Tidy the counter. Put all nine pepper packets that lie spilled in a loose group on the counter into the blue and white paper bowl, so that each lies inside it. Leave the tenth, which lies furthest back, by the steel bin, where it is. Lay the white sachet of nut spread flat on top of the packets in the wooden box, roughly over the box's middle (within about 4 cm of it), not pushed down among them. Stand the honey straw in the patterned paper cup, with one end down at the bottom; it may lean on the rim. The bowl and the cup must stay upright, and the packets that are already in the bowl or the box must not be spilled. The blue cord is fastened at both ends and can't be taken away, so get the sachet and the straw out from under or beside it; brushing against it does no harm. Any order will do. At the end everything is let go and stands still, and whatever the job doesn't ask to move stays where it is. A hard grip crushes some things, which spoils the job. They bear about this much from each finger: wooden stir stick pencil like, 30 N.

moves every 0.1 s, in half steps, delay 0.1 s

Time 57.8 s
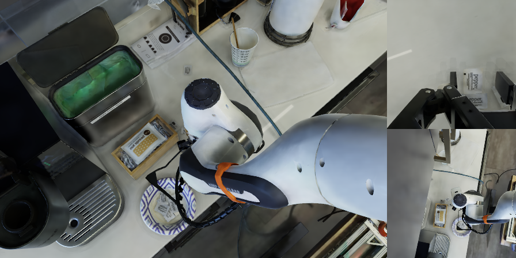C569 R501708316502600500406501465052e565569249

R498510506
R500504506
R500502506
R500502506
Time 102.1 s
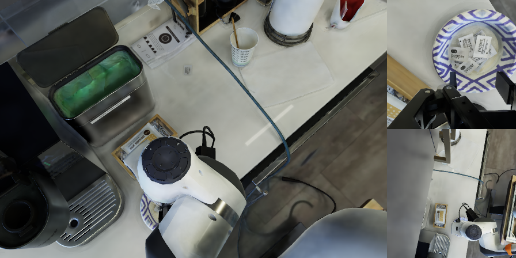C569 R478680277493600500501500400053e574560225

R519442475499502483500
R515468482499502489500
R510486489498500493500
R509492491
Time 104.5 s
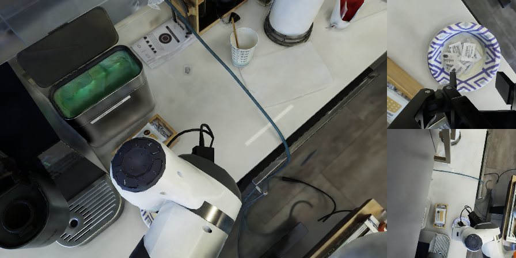C569 R480673274500600500500500400053e576559221

hold
hold
hold
hold
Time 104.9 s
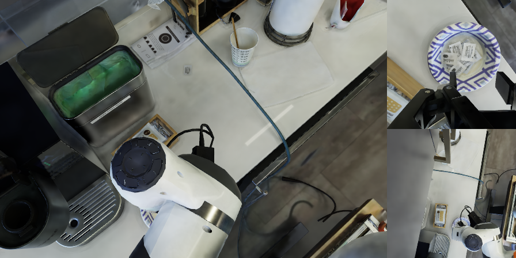C569 R480673274500600500500500400053e576559221

done
